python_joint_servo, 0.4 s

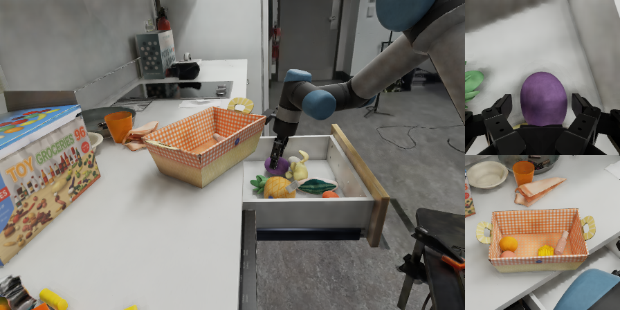R joints -229 -46 87 -135 -79 -50, 606 -410 75, 19 8 -98, 3 -100 -7, 76. Camera 379 456 557, 36 -81 -45, -92 -39 -4
arm.servo_j([-3.988, -0.798, 1.517, -2.361, -1.377, -0.867])
arm.gripper.move(0.076)

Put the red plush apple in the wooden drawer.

arm.servo_j([-3.988, -0.872, 1.500, -2.266, -1.372, -0.872])
